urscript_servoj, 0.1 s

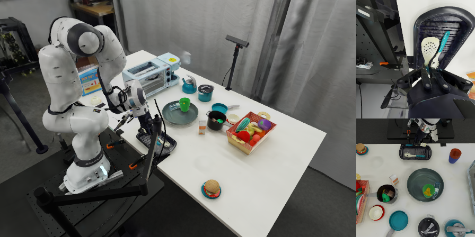R joints 42 4 -43 -161 -54 152 141, 328 -60 77, -4 -42 -91, 100 -1 -4, 11. Camera -199 -748 977, 55 51 -66, 68 -73 0
servoj([0.7321, 0.0674, -0.7526, -2.8147, -0.9490, 2.6549, 2.4523])
rq_move(223)

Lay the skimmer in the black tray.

servoj([0.7390, 0.3011, -0.7295, -2.7554, -0.9817, 2.8109, 2.6123])
rq_move(255)
